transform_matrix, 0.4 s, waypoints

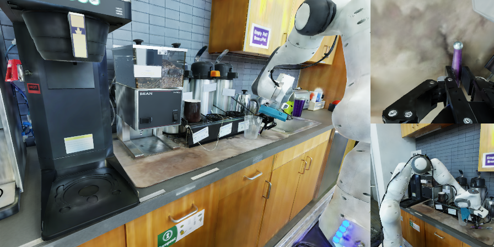R 509 -391 21, 32 -3 -95, 84 46 27, 18. Camera -27 610 350, 75 -60 -28, -62 -78 4
matrix: -0.431 0.844 0.319 0.509 0.886 0.463 -0.027 -0.391 -0.170 0.271 -0.947 0.021; gripper: 0.018

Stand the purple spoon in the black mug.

matrix: -0.432 0.845 0.314 0.503 0.887 0.461 -0.021 -0.385 -0.163 0.270 -0.949 0.039; gripper: 0.000
